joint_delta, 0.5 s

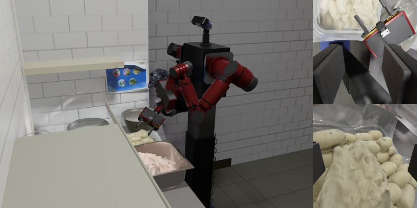R joints 113 -123 46 40 -56 -16 -155, 450 88 118, 71 61 -35, 69 -55 47, 78. L joints -125 -98 118 -123 -45 128 -74, 378 204 296, 5 -51 -86, 11 -85 51, 36. Camera 950 1674 891, -32 -88 -34, -94 35 0

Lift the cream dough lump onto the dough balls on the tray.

R426499559663593526562501 L500500500500500500500499
